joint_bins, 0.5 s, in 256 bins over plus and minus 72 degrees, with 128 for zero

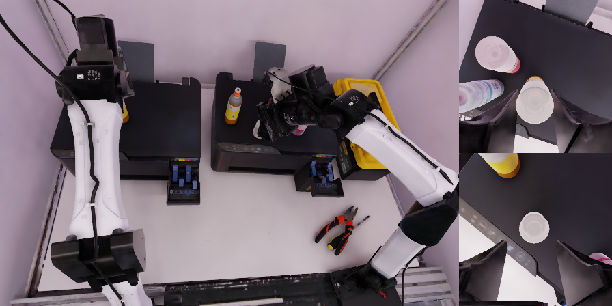R joints 30 109 109 -50 0 0, 416 -67 240, 56 32 -76, 50 -87 0, 62. L joints -1 113 129 -57 -9 -9, 506 321 318, 76 14 -64, 20 -98 2, 37. Camera 36 211 821, 46 -22 -86, -20 -97 15

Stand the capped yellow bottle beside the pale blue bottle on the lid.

128 128 128 128 128 128 178 128 129 127 125 128 128 0
